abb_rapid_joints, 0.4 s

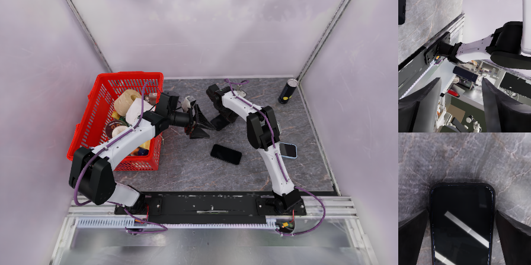R joints 29 142 121 -61 38 78, 474 -122 18, 39 -48 -78, -77 -64 0, 83. L joints -29 86 63 -16 50 -63, 247 -3 233, 7 -91 -40, 13 -39 91, 48. Camera -109 17 851, 49 3 -87, 1 -100 -3
T_ROB_R: MoveAbsJ [29.1,142.5,121.2,-61.5,38.3,77.8], vmax, fine, tool0;
T_ROB_R: g_MoveTo 83.4;
T_ROB_L: MoveAbsJ [-29.2,85.8,63.4,-16.5,49.7,-63.4], vmax, fine, tool0;
T_ROB_L: g_MoveTo 47.6;

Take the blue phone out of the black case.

T_ROB_R: MoveAbsJ [29.1,142.8,121.5,-61.8,38.1,77.7], vmax, fine, tool0;
T_ROB_R: g_MoveTo 42.4;
T_ROB_L: g_MoveTo 47.7;
